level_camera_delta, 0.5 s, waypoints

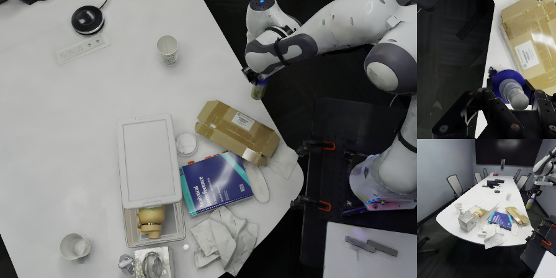R 182 1261 631, 11 98 -18, -84 0 -55, 50. Camera 1483, 0 95 31, 100 0 0

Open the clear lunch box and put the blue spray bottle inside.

R500495498500500500460
